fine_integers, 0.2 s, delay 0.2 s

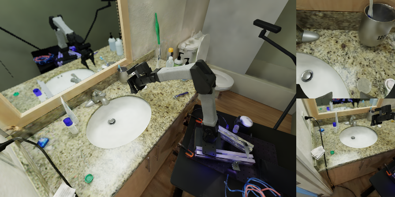R 503 -169 54, 74 -25 -63, -32 -95 0, 54. Camera 224 480 671, 20 -68 -70, -96 -28 0
50277,-16862,5425,26800,-4338,12837,5393

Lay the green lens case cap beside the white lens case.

55846,5011,5947,28532,1270,13939,5358
